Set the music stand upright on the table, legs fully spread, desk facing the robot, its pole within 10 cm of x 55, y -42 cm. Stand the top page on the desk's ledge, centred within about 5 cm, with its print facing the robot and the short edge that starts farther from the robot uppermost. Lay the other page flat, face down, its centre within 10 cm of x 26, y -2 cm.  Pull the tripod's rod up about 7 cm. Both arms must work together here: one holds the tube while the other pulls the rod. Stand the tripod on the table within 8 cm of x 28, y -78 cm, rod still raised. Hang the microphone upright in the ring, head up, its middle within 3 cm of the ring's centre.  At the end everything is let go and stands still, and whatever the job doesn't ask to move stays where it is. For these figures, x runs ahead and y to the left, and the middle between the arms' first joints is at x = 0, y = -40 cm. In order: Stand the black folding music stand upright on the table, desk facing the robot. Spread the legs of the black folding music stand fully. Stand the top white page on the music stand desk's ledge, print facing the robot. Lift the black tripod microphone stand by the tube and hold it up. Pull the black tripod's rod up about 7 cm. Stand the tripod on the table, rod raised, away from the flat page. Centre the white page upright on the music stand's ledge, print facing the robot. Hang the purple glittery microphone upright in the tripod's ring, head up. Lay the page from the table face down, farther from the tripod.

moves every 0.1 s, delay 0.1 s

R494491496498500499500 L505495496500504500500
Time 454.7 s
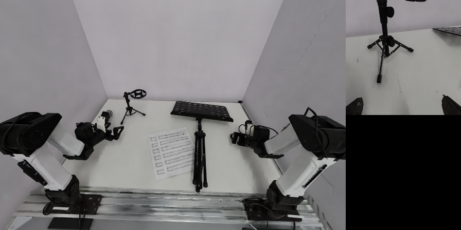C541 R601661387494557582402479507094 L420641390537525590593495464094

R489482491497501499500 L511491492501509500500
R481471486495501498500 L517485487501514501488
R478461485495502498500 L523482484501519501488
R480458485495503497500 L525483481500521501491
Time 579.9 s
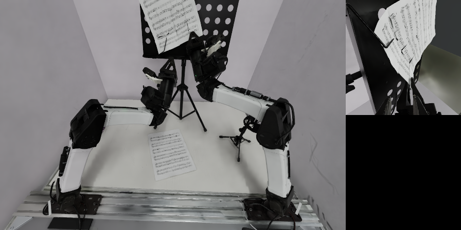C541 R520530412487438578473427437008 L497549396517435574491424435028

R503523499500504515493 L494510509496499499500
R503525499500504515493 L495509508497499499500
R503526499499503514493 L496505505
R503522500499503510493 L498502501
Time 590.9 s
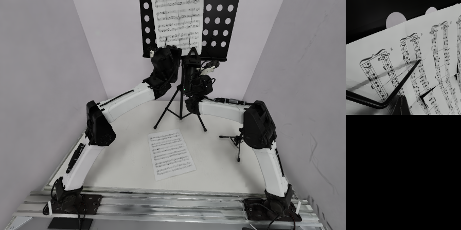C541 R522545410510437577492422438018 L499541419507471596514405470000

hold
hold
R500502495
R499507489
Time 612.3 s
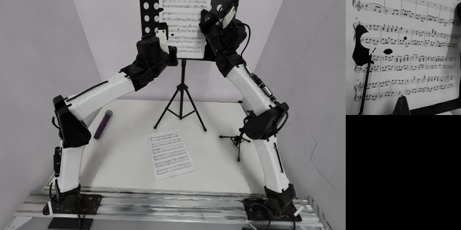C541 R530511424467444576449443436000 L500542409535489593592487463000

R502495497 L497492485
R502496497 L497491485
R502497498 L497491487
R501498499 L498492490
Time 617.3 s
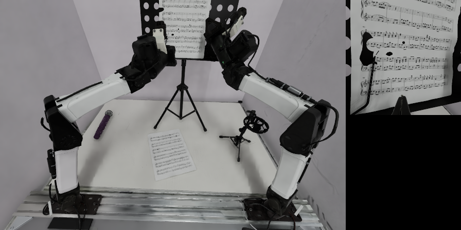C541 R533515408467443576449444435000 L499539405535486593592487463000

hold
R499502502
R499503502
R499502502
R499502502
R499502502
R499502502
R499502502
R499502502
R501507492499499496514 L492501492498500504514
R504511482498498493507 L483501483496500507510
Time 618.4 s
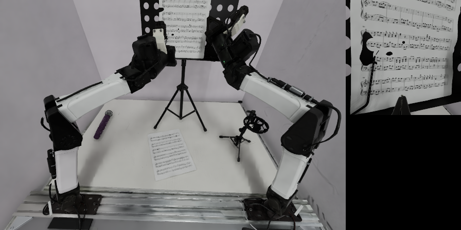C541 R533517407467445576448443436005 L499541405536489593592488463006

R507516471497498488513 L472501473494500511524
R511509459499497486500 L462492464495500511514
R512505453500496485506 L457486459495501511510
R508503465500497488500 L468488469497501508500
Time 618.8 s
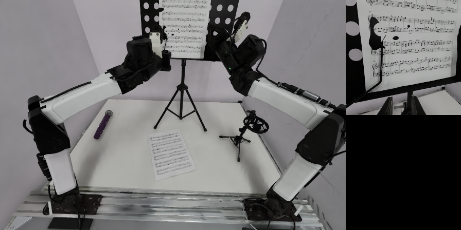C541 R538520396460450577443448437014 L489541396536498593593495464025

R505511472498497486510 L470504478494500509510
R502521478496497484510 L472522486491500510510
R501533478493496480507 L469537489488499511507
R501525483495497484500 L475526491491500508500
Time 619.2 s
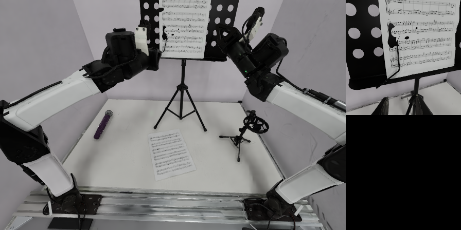C541 R540522388454456577439453436023 L483545391536507593593500464034

R505519480496496485511 L469518493492499505507
R508519481496497484511 L466516495492499502507
R510528481494497481507 L461525495489498502505
R508524486495498485500 L470520496491499501500
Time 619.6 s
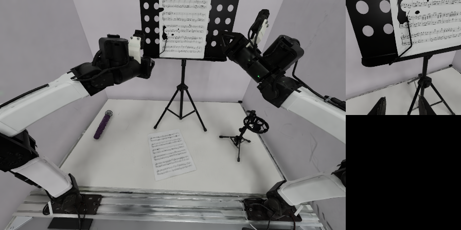C541 R543525379446465576434461435033 L471553389533518593594503466041

R509523484495497485511 L471520495491499501507
R508525485494497484511 L471522494490499501507
R511530484493497481507 L465529494488498502505
R508526487494498484500 L471521496491498501500
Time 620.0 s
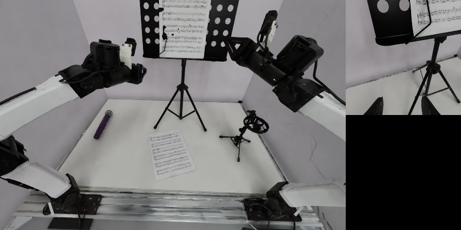C541 R547528373440474576431468435044 L462560388530528591595503468047

R508526485494497484511 L471520495491499501507
R508528484494497483511 L471522494490499501507
R511532483492497481507 L466529494488499502505
R509527487494498485500 L473523495491499501500
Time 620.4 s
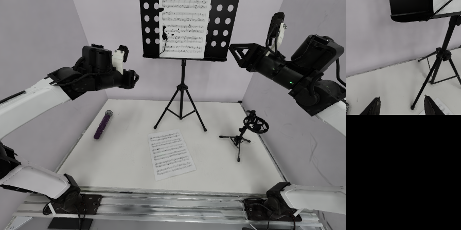C541 R550531368437483575429475435054 L454567387527536589595504470054

R507523488494497487511 L474523495491499501506
R504519491495497489511 L473525496490499501506
R505519493495498489507 L467530497488499501500
R504513494496498492500 L473523497491499501500
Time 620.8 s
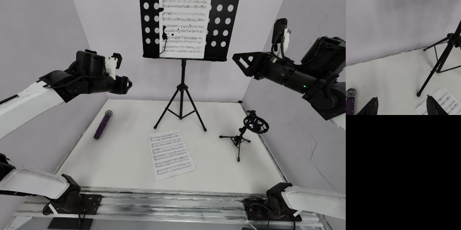C541 R553537363434494575427481434065 L443576387523546586596503473059

R506509491497498492500 L476523496491500501506
R507506489498498493500 L477525497491500501506
R509504487499499492500 L470531499489499502500
R507501489499499494500 L475525499491499502500
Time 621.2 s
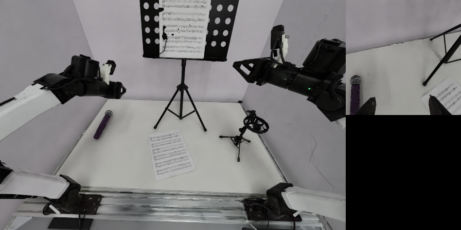C541 R554541361433501574427484434065 L434584387519555581597501476064

R506499490500499495510 L478525500491500502500
R505499493500499496510 L479525500491501502500
R505501494499499495507 L472531502489499502500
R504499496499499497500 L477526502491500502500
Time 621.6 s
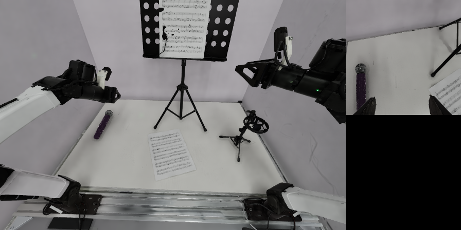C541 R556542358432505574427487433074 L426591388515562577598501479064

R504498495500499497500 L479529504490500502507
R504498494500499497500 L480533506489500502507
R505498493500499496500 L475539508488499502505
R505497494500499497500 L480532506490499501500
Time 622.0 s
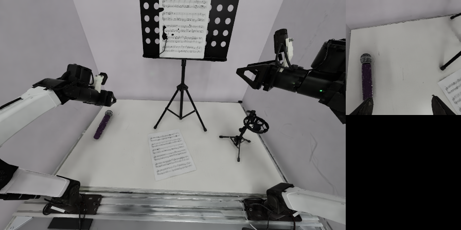C541 R557543357432508573427489433074 L419601390512570571598501482071

R505496494500499497500 L481531506490499501500
R505498494500499497500 L480530507490500501500
R505498493500499497500 L475536509489498501500
R504498494 L479531507490499501500
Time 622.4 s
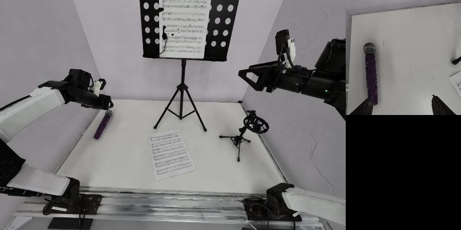C541 R558544356432510573426491433074 L413608392509575565599501485071

R504497494500499497500 L480532506490499500505
R504497494500499497500 L480530507491499500505
R504498494499499496500 L474535508489498500500
R503498496499499497500 L479530507491499500500
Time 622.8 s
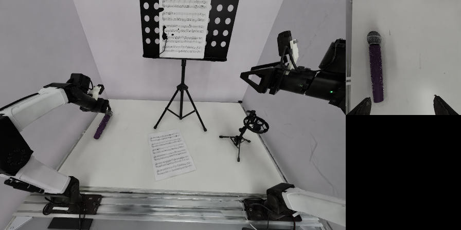C541 R559544354432512573427493433074 L406617394505582558599501489075

R503499496499499498505 L479530507491499501500
R503499497500499498505 L479529508491499501500
R503499496 L474533509490498501500
R503498497 L478526509492498500500
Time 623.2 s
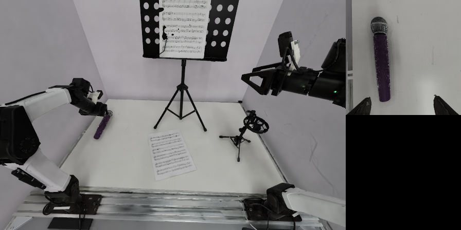C541 R559545353432514572427494432079 L399629395502588548600502492075

R502498497500499498500 L479522512493498500505
R502499498 L482515515495499500505
R502499498 L482514518495499501500
R502497497499499499500 L483515515495498501500
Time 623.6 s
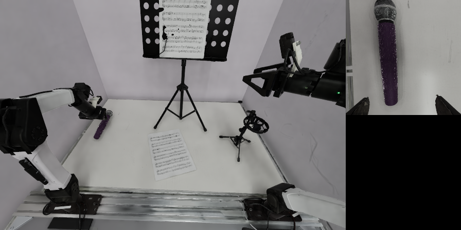C541 R560545352432516572427495432079 L393638399501592540600502495080

R502497498 L485513511495498501500
R501495498 L488505508497499501500
R501496499 L488502508498499501500
R502496499500499499500 L489502508498499501500
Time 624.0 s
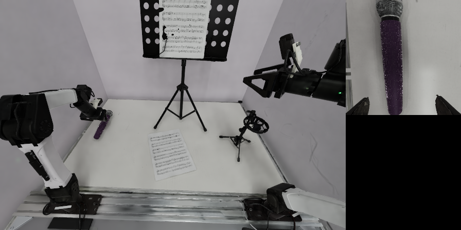C541 R560546351432517572427495432079 L391642401500593536600501496080

R502495498 L489504508497499501500
R502496498 L489505507497498501500
R501498497 L489505506497498502500
R501499498499499499500 L489504506497498502500
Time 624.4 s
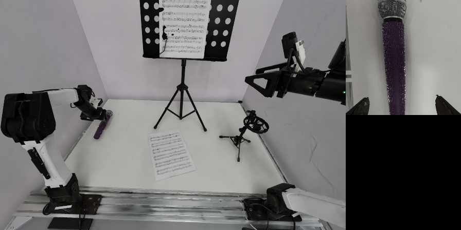C541 R561545350432517571427497431079 L390644402500594534600501496080

L489502506498498502500
L490500505
R500498499 L491499503
R500498499 L492498503
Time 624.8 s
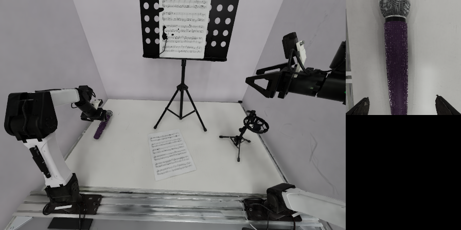C541 R561545350432517571428497431079 L389645403499594533600502497080

R500498500 L493497503
R500498500 L494498502
L496499500
hold
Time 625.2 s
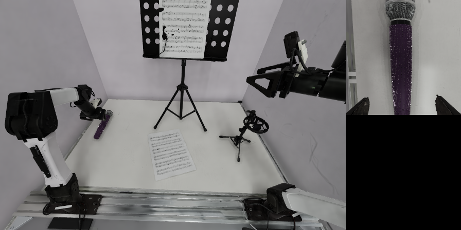C541 R561544349432517571428497431079 L388644404498594533600503498080

hold
hold
hold
hold
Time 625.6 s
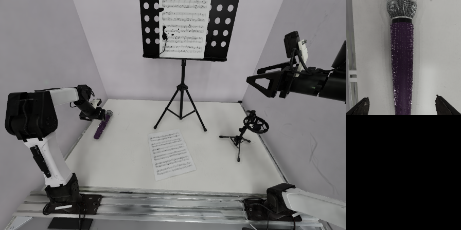C541 R561544349431517571428497431079 L388645404498595532600503498080

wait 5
L500511504
L499522507
L499536511
L500546513
L500539509
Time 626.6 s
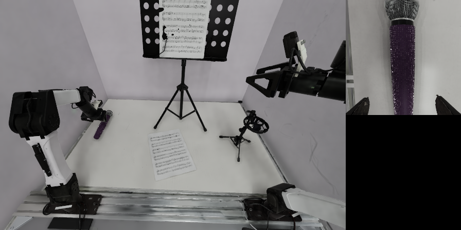C541 R561544349431517571428497431079 L387652406498595532600503498080

L501531508
L501522508
L502519508
L502521505
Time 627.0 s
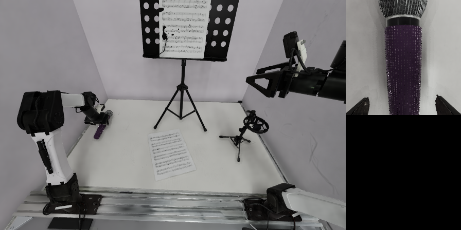C541 R561544349431517571428497431079 L387659409498595532600503498080

L503518501500501500460
L503513498500501500460
L503508497500501500460
L503507496500501500460
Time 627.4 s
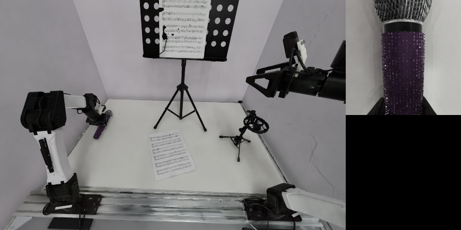C541 R561544349431517571428497431079 L386662410498594533600503498037

L504507496499501499464
L504507496499501499465
L504507496499501499465
L503506496
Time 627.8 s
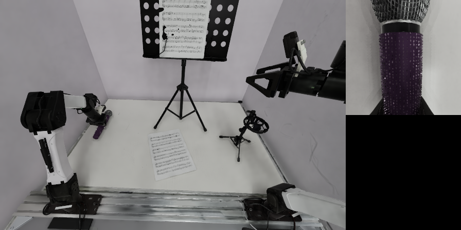C541 R561544349431517571428497431079 L386662410498594533600503498037

L503506496
L503506496
L503506496
L503506496
L503506496
L503495493
L503483489
L505461483
L507440477500501499490
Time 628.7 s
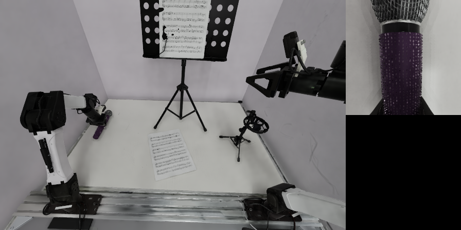C541 R561544349431517571428497431079 L387661409498595532600503497037

L520425475506504497490
L533417479513508496490
L531438485512508496490
L538457486511510494490
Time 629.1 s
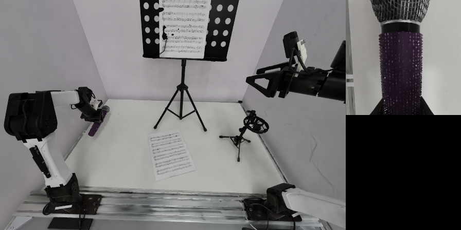C541 R561544349431517571428497431079 L391641402499592539600503494037

L541472488511510493490
L544477487511511493490
L546465493517511493490
L548454500522512492490
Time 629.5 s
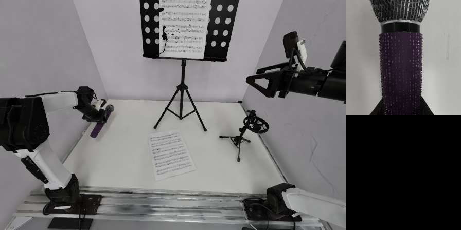C541 R561544349431517571428497431079 L402639396507591542599500484037

L546452502523511492490
L546455500522511491490
L547457500521511491490
L547459499520510490490
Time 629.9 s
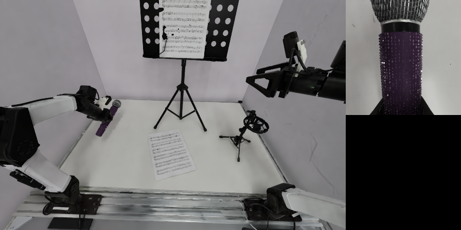C541 R561544349431517571428497431079 L414631392516582554596499473037

L547457498521510490490
L548455498521510489490
L546454498521510489490
L547453498521510489490
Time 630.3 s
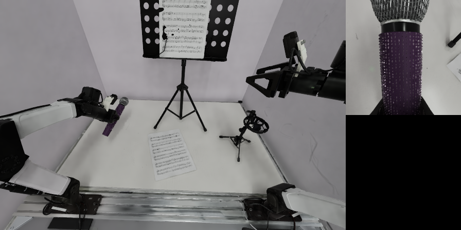C541 R561544349431517571428497431079 L428623388528572563592499461037

L548453498521510488490
L549453496521510488490
L536459500517507490490
L535458500516506489490
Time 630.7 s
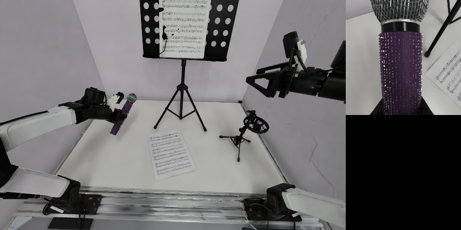C541 R561544349431517571428497431079 L439618385538563567587499451037

L535457500516506489490
L542455497517507488490
L536458497516506489490
L536456498516506488490
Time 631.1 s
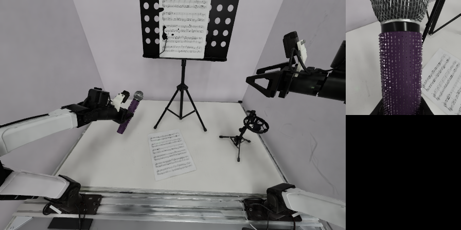C541 R561544349431517571428497431079 L450613382547556568582499443037

L535455499516505488490
L541453497516506487490
L535457497514505488490
L535457498514505487490
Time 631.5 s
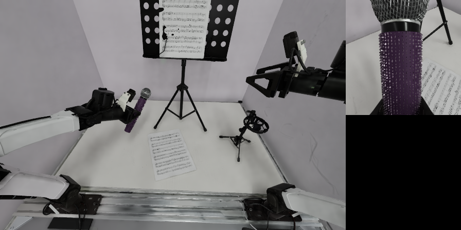C541 R561544349431517571428497431079 L461607379557546568577499436037

L536456499513505486490
L542455498514506485490
L537459498512506487490
L538456498512506486490
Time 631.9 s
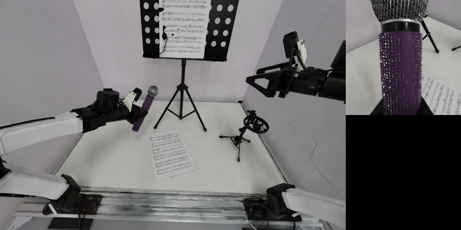C541 R561544349431517571428497431079 L471605376564540566572499431037

L538451499512506485490
L545445498513507483490
L539446498512506484490
L539441498512506482490
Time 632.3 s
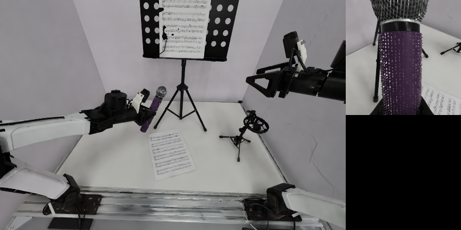C541 R561544349431517571428497431079 L480603375570535562567498426037

L539440498512505482490
L546438497512507480490
L538443497511506482490
L538443496511506482490
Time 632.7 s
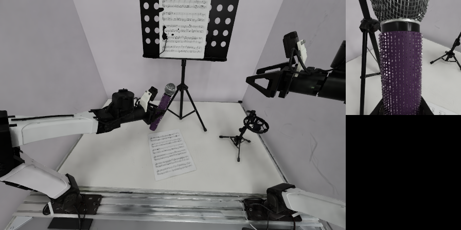C541 R561544349431517571428497431079 L492598372577527558561497421037

L538441495511507482490
L546436494512508480490
L538440493511507482490
L538441491510508481490
